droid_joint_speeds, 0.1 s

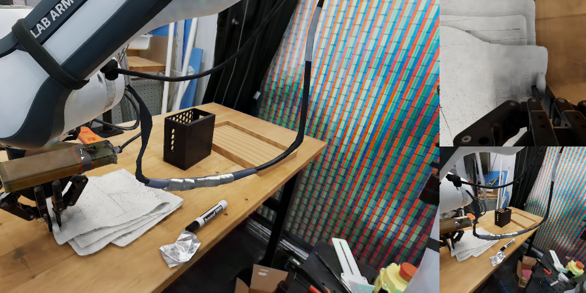R joints 18 24 8 -111 -5 134 34, 558 274 16, 0 0 -100, 7 100 0, 9. Camera 128 376 379, 55 -72 -44, -75 -65 12

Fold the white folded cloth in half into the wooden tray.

[0.14, -0.11, -0.08, 0.25, -0.22, -0.56, 0.19, 1.00]
